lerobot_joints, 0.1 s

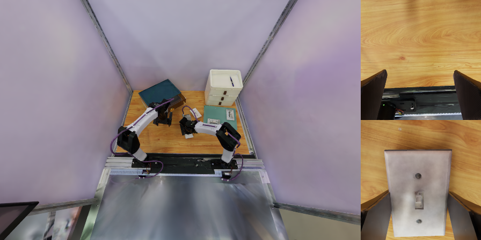R joints 51 105 64 -26 16 32, 266 -29 25, 46 12 -88, 27 -96 1, 69. L joints -28 92 80 -65 -6 -23, 272 168 145, 24 -2 -97, -7 -100 0, 85. Camera -158 25 954, 50 1 -86, 2 -100 0
{"right_j1.pos": 50.6, "right_j2.pos": 104.8, "right_j3.pos": 64.3, "right_j4.pos": -25.9, "right_j5.pos": 16.3, "right_j6.pos": 31.8, "right_grip.pos": 81, "left_j1.pos": -27.6, "left_j2.pos": 91.6, "left_j3.pos": 79.9, "left_j4.pos": -64.9, "left_j5.pos": -5.7, "left_j6.pos": -22.6, "left_grip.pos": 100}

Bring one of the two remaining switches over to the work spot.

{"right_j1.pos": 51.0, "right_j2.pos": 104.6, "right_j3.pos": 63.9, "right_j4.pos": -25.2, "right_j5.pos": 16.2, "right_j6.pos": 31.7, "right_grip.pos": 66, "left_j1.pos": -27.6, "left_j2.pos": 91.6, "left_j3.pos": 79.9, "left_j4.pos": -64.9, "left_j5.pos": -5.7, "left_j6.pos": -22.6, "left_grip.pos": 100}
